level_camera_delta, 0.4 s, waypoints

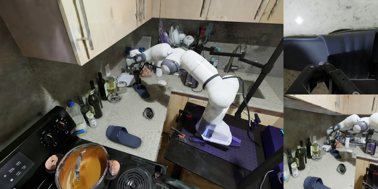R -32 766 1105, 11 97 -22, -34 24 91, 58. Camera 816, 0 62 78, 100 0 0

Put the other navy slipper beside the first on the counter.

R504439455500500500461
